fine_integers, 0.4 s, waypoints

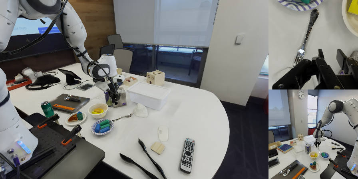R 548 -67 125, 0 -1 -100, 31 95 -1, 31. Camera -60 -619 642, 75 47 -46, 51 -86 -4
54777,-6660,12484,-4865,-31034,196,3068

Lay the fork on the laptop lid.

53524,-12022,7721,-10429,-29660,79,3047
